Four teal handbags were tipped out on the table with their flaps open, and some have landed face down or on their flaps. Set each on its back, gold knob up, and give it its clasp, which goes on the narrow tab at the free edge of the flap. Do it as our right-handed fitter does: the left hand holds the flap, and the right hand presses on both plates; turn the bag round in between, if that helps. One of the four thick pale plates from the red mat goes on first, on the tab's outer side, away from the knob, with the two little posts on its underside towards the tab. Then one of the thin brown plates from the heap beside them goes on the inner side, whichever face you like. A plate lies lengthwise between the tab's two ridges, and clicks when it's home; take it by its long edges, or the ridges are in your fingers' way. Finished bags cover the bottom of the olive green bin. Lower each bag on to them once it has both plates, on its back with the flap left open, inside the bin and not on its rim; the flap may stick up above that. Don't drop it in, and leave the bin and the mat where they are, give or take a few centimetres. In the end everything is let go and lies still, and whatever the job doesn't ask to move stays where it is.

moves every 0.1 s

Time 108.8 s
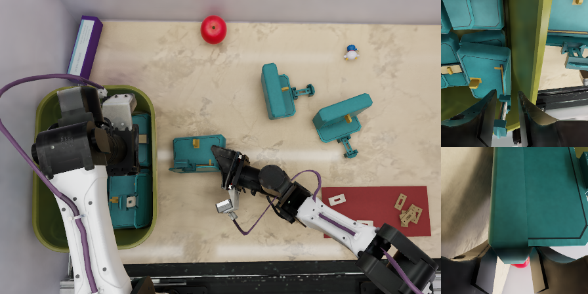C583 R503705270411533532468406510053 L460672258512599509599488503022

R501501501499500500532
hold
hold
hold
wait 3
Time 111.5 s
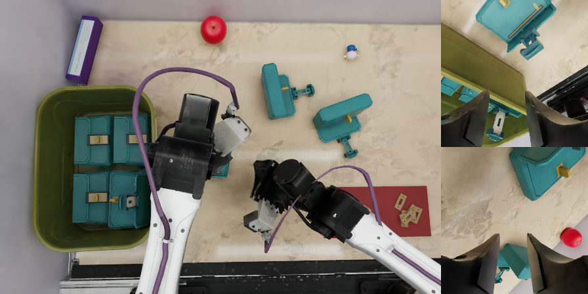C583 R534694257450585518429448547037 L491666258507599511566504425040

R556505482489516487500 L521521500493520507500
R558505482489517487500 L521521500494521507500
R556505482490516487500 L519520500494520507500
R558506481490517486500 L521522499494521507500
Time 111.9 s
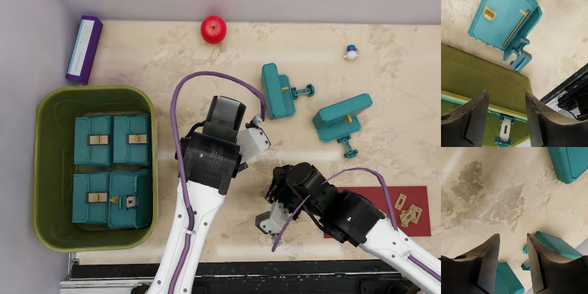C583 R546695253460591515432460561037 L498670257504600507550503414040

R558506480490517486500 L522523500494521507500
R555506480491516487500 L521522501495520507500
R557506480491516486500 L523524502495521507500
R558505479491517486500 L524526502496521507500
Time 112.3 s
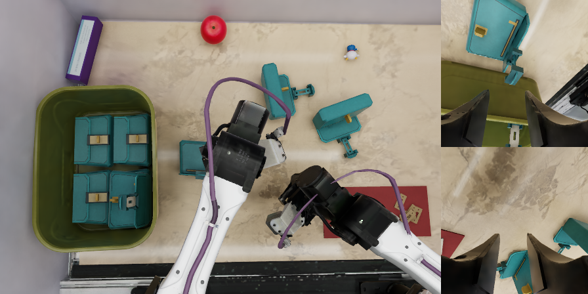C583 R557697249470594513437470572037 L504673257502600503536502407040

R554505480491516486500 L522525502496520507500
R557506479491517485500 L523529502496521507500
R558506477491517485500 L523532502496522507500
R555505478491516486500 L520531502496520507500
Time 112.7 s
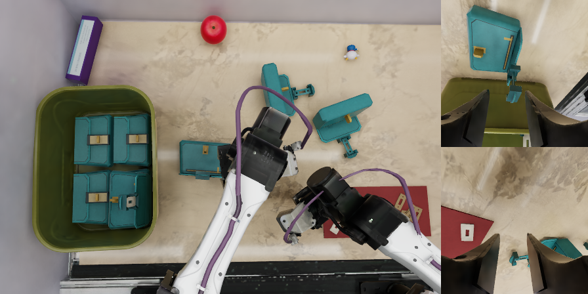C583 R570700244482598508448484584037 L511680257498600501515501401040

R554505478492516486500 L510539502497515506500
R551505479492515486500 L501545503498510505500
R550506478492515486500 L493548503498507505500
R542504481494511488500 L495534506500505503500
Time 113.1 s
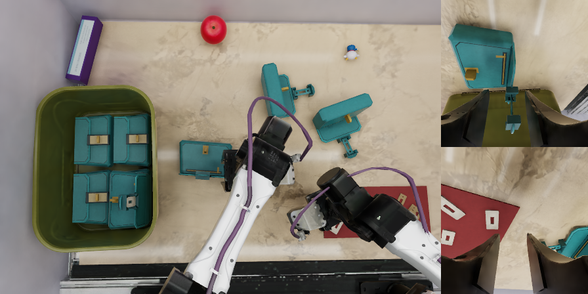C583 R581702240492600503459494591037 L512692255493600496505496400040

R535509485495509490500 L499518509502504501500
R528512487497506492500 L500509508502503501500
R525515489497505493500 L499506505
R521514492498504494500 L497506502
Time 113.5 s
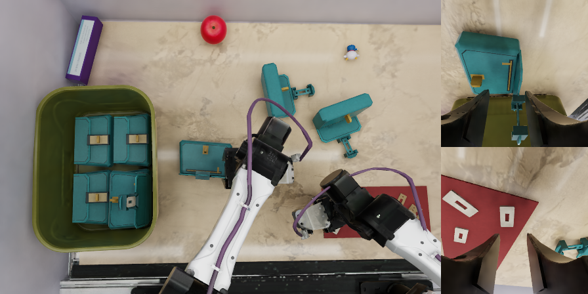C583 R586705237496600500464499593037 L513694257495600499503499400040

R517511495499503495500 L496506500
R516510496499503495500 L496506500
R516511495499502495500 L497505499
R517512495498502494500 L498505500
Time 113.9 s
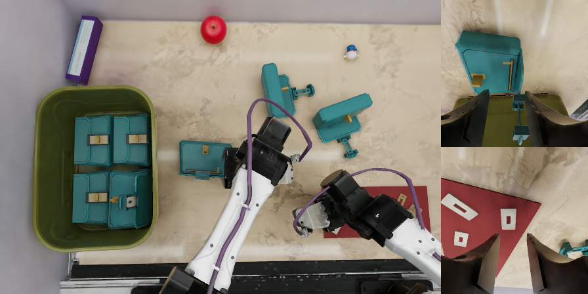C583 R587708237497600501466498594037 L512694257493600499502499400040

R517513494498502494500 L498505499
R517512494498502494500 L499504499
R516510494498502494500 L499502499
R515508494497501494500
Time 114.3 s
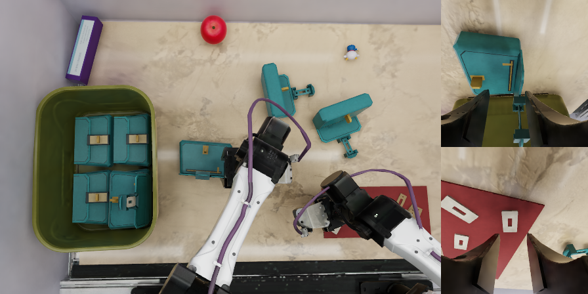C583 R588710237497600501467498594037 L512695257492600498502498400040

R514506495497501494500
R515506495497501494500
R514505495497501494500
R513504495498501495500
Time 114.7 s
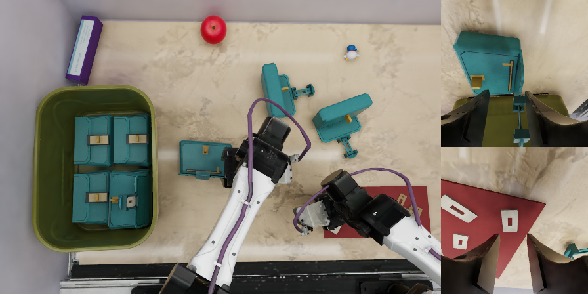C583 R589711237499600501468499595037 L512695257492600498502498400040

R510503494498500496500
R507502494498500497500
R504500497
R501499499
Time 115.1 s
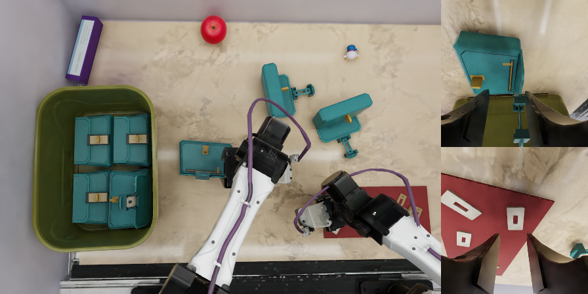C583 R591711236502600499469501595037 L512695257492600498502498400040

hold
hold
hold
hold
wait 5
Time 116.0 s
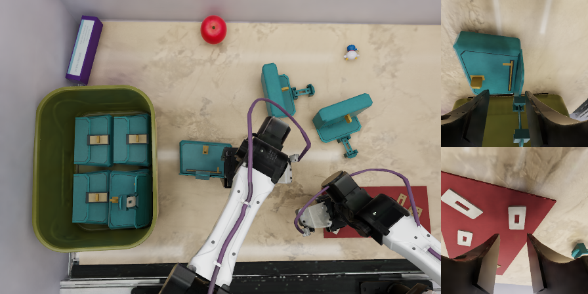C583 R592711236502600499469502595037 L512695257492600498502498400040

R499503503 L500505493500502500490
R499508505 L500510487500505500490
R499510505 L500517485501506500492
R499510505 L502513491503506498500
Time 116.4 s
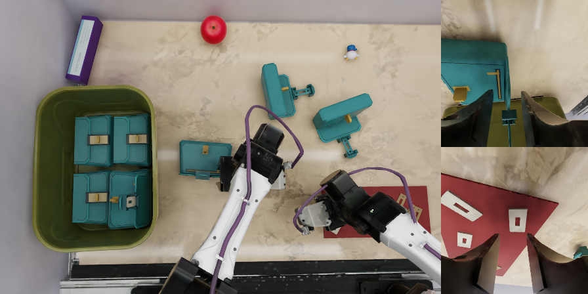C583 R592713236503600498469503595037 L509703252489599492500492400030

R498508505 L507506499507506496500
R498506504 L510499504508505495500
R499507502 L510499505507504496500
R500507501 L510498506506503497500
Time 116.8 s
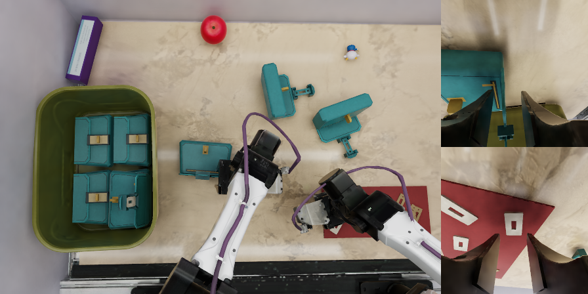C583 R591714237503600499469502595037 L509706251490599495498495400030

R500508501 L509499505505503497500
R501508500 L508499503504502498500
R501509500 L507498501503502498500
R501509499 L507496501503502498500
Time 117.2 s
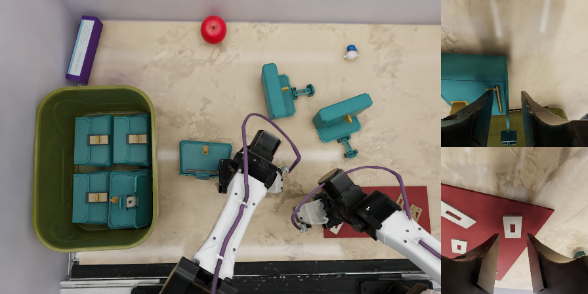C583 R591715237502600499469502595037 L509708252491600497498496400030

R501509499 L506495500503502499500
R501509499 L506495500502502499500
R501509500 L506494500502502499500
R501508500 L506494500502502499500
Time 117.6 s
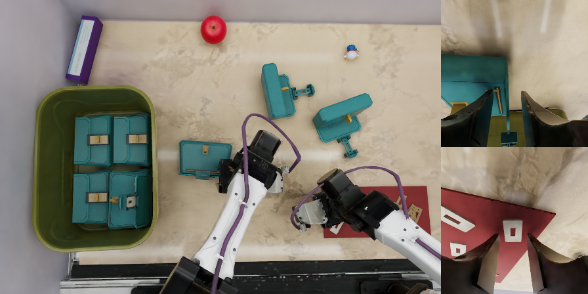C583 R591717237502600499469502595037 L510708252491600497497497400030

R501507500 L505494500502502499500
R501506499 L504494501502502499500
R501505499 L502494501
R501504499 L500495502
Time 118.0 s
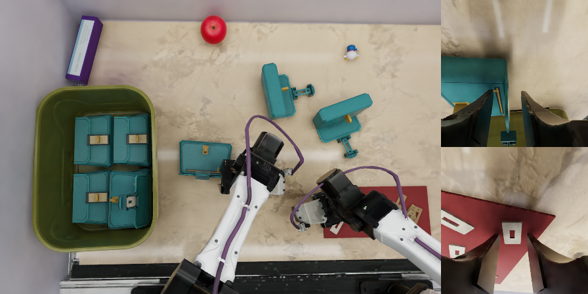C583 R591717237502600499469502595036 L511707252492600498496498400030

R502504499 L500497501
R502504499
R501504499
R500502500
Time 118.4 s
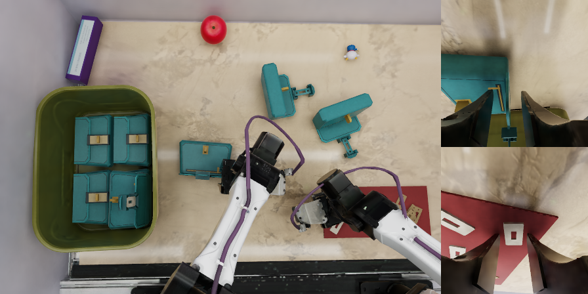C583 R592718237502600499469502595036 L511706252492600499495498400030

hold
hold
R500501500500500500464 L499501500500499500470
R500501500500500500464 L499501499500499500470
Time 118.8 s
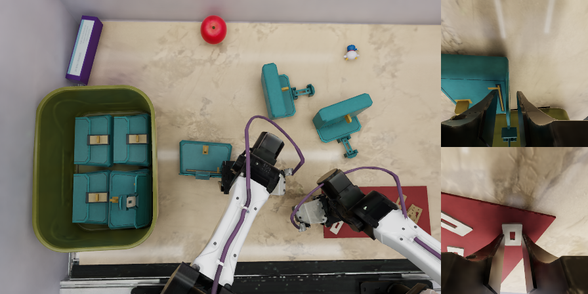C583 R591718237502600500469501595024 L511706252492600499495498400020

R500501499499500500477 L499501499500499500481
R500501499499500500479
R500501499499500500479
R500501499499500500479
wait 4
R500495499 L504497497500493499498
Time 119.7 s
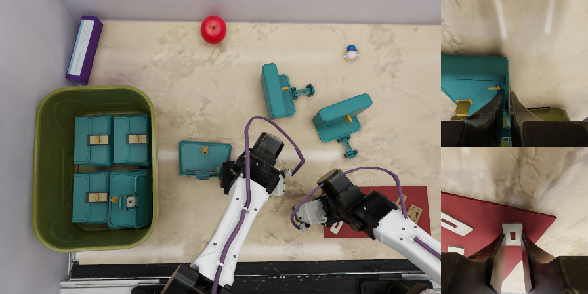C583 R591718237502600499469501595022 L511706252492600499495499400003

R500488499 L508492494500487499498
R498477498500501501490 L513492491500480498498
R496465499501502503490 L518491489499476497498
R488459499505506509490 L521491490499474496498
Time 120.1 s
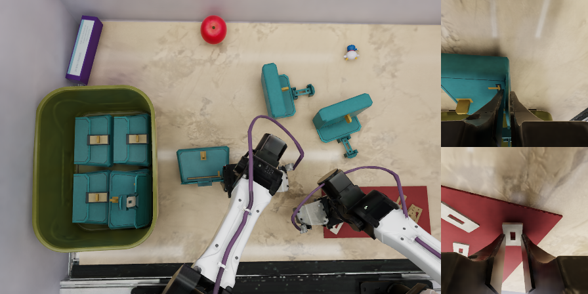C583 R592717236503600496469504595022 L513706250493600499512500401003

R479454501510510516490 L522492491499472495498
R473457501513514521490 L520495492498472496498
R470464498512515524490 L519497491497471496498
R469475495510515524490 L518498492497471497498
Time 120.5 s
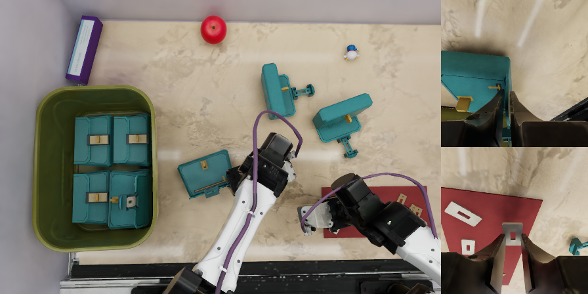C583 R587707236486599505480492598022 L517704248497600499537500407003

R467479495509515525490 L517500492496471497498
R463478497509514527490 L516501492496471498498
R461475500510514530490 L515501492495472497498
R459473501509513531490 L514500493495472497498
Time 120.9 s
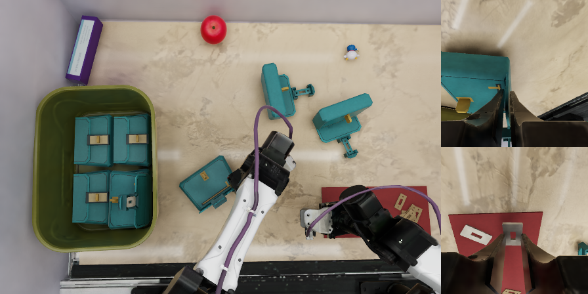C583 R581706232468594512494485599022 L520703246500600497560498420003

R457472502509512532490 L514500493495471497498
R456471502508511533490 L512500494495471497498
R455470502507510534490 L511500495495470497498
R455467502506508535490 L509500495495471497498
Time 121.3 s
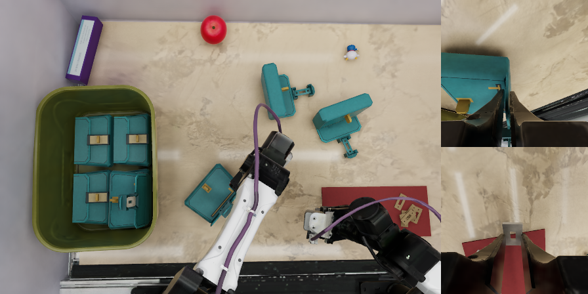C583 R573704230449584519509483598022 L523703243502600496578496438003

R453465502506507535490 L507501495495470498498
R453463502506505536490 L505501495495470498498
R452461501505504537490 L503501493495470498498
R452459501505502537490 L502502492495470497498
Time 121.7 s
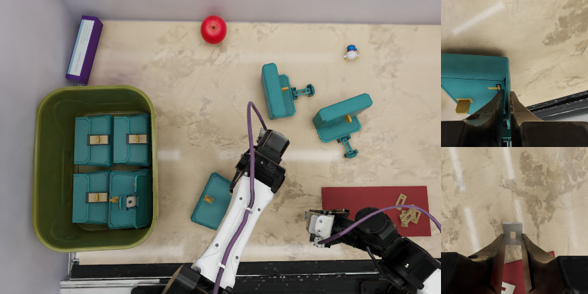C583 R565702229431569522519487597022 L524704242503600493592494461003

R452456501505501538490 L502500492495470497498
R451453501505499538490 L502501494497471496498
R451452500504498538490 L503501495498472496498
R450453499503495538490 L503500496499479496498
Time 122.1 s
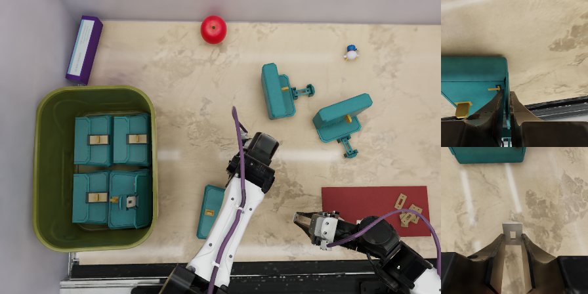C583 R555699227415548522522494597022 L523706239505599491599493486003

R450453497503493537490 L505498499499487496498
R447454498503491534490 L506498501499493497498
R446453498504490530490 L505498501499496497498
R449453499505490526490 L505498500499497497498
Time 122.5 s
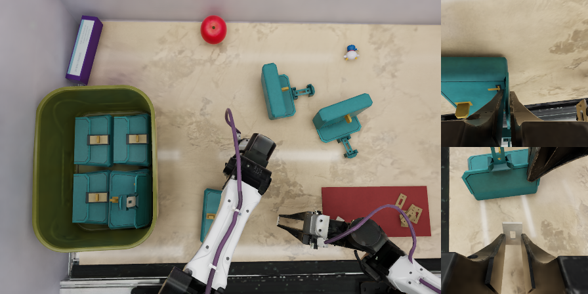C583 R544699225406531514516504599022 L523706239506599492600493494003

R456451502507492523490 L504498500499498497498
R460450506508494520490 L504498500499498497498
R466456505508495516490 L503498500
R469462504507496512490 L502498500
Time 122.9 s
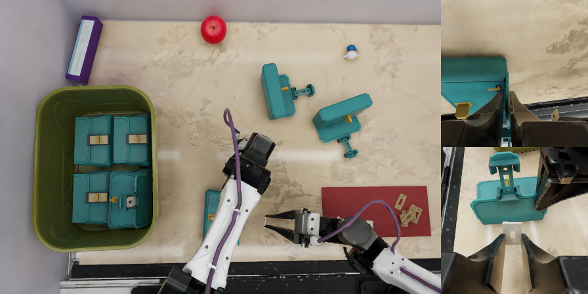C583 R536695226403522509510504599022 L524706239508599491600491496003

R473466503506497511490
R476469503505497510490
R478470503505498509490
R478471503505498509490
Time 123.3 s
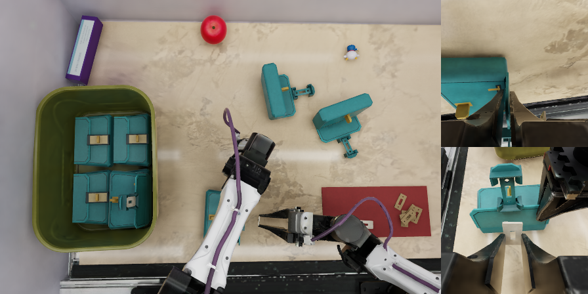C583 R532695226402520507508504600022 L524706239509599491599490496003

R477470503505498509490
R480471503505498508490
R483471503505499508490
R486470502505499508490
